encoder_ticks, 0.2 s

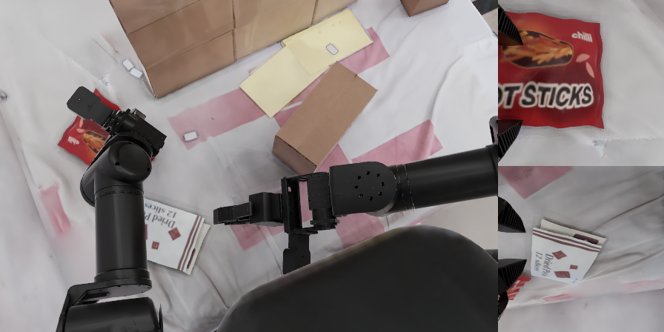R joints -24 -45 81 -107 61 4 18, 271 29 89, 30 71 -64, 25 59 77, 29. L joints -29 1 -21 -56 58 28 57, 550 165 31, 41 25 -88, 53 -85 0, 81. Camera 152 29 976, 21 -10 -97, -44 -90 0
1776,1535,2965,828,2739,2097,2253,29,1713,2057,1812,1416,2703,2372,2700,81

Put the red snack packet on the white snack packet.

1776,1535,2965,828,2739,2097,2253,30,1726,2071,1830,1342,2728,2422,2748,68
